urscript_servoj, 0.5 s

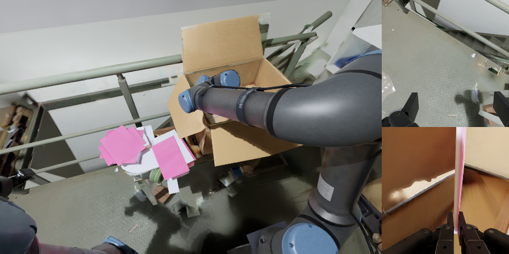R joints -71 -114 -97 -104 49 46, 508 -453 217, -30 -79 -53, -2 -55 84, 7. L joints -41 -92 -135 -18 79 11, 458 542 191, 42 18 -89, 55 -83 9, 88. Camera 69 0 842, 58 -18 -80, -29 -96 0
servoj([-1.2460, -1.9914, -1.7014, -1.8151, 0.8579, 0.8044]) # right
rq_move(236) # right
servoj([-0.7185, -1.6081, -2.3525, -0.3133, 1.3716, 0.1884]) # left
rq_move(0) # left

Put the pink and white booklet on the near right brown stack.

servoj([-1.2548, -1.9968, -1.7492, -1.6664, 0.9188, 0.7107]) # right
rq_move(255) # right
